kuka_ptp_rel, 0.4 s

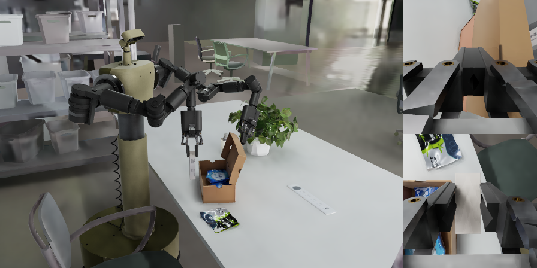R joints -16 100 37 -71 36 134 119, 423 -183 234, 16 -36 -92, -91 -41 0, 24. L joints -152 -94 110 -40 -65 85 28, 591 103 217, -1 -78 -62, -72 -42 54, 0. Camera 990 -1614 895, -32 88 -34, 94 34 0

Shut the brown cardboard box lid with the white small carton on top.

R: GRIP(12.4)
L: PTP_REL {A1 10.49, A2 1.23, A3 2.09, A4 -26.82, A5 2.29, A6 4.67, A7 -14.92}
